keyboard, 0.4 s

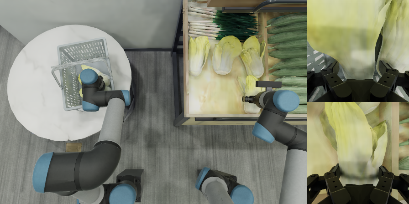R 489 921 234, 12 96 26, 99 -10 -8, 66. L -296 1137 342, 0 100 5, -12 -5 99, 78. Camera 1197, 0 97 23, 100 0 0

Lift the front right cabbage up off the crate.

R> x40 L> d1
